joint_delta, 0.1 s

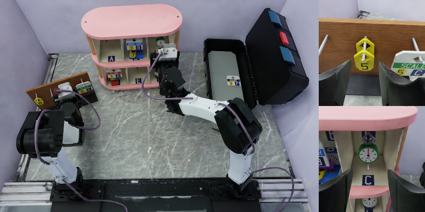R joints 41 109 70 52 37 -11, 478 -25 293, 98 6 21, 6 -100 2, 52. L joints 2 98 19 76 -22 -1, 393 385 120, 91 41 -2, 41 -91 1, 41. Camera -185 13 961, 52 -3 -85, -2 -100 2

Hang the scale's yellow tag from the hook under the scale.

L500500500500500498496
